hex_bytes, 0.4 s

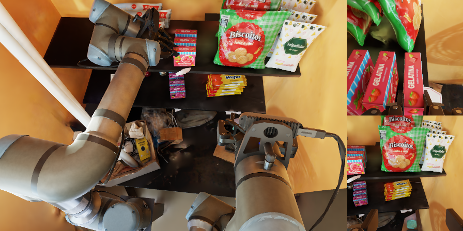R 162 438 177, 24 58 78, 97 -11 -22, 88. L -23 623 548, 78 63 0, 0 1 -100, 25. Camera 1462, -5 92 40, 100 5 0

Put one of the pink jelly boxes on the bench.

8008008008008008000008F1802740800800800BA2
